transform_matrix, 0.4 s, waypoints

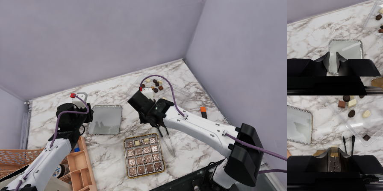R 370 -106 125, 53 -4 -85, -13 -99 -4, 25. L 516 169 97, 80 -29 -53, -35 -94 0, 26. Camera 125 -10 756, 50 -17 -85, -34 -94 -1
right matrix: 0.839 -0.127 0.529 0.370 -0.127 -0.991 -0.036 -0.106 0.529 -0.037 -0.848 0.125; gripper: 0.025
left matrix: 0.495 -0.348 0.796 0.516 -0.187 -0.938 -0.293 0.169 0.849 -0.004 -0.529 0.097; gripper: 0.026

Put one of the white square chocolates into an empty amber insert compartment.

right matrix: 0.872 -0.165 0.461 0.260 -0.146 -0.986 -0.075 -0.072 0.467 -0.002 -0.884 0.115; gripper: 0.000
left matrix: 0.494 -0.347 0.797 0.516 -0.187 -0.938 -0.293 0.169 0.849 -0.004 -0.528 0.097
